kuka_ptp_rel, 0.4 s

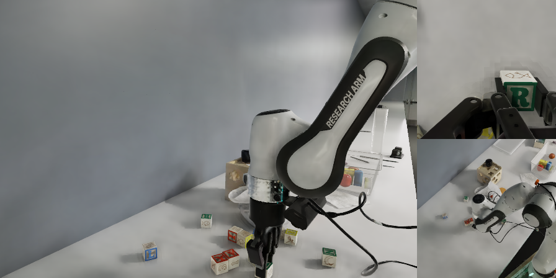R joints 0 12 14 -141 -8 153 8, 464 127 21, 0 0 -100, -24 97 0, 30. Camera 141 588 413, 73 -65 -19, -66 -75 2

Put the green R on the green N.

PTP_REL {A1 -1.32, A2 -8.45, A3 1.60, A4 -3.18, A5 4.80, A6 -4.88, A7 -4.31}
GRIP(0.0)
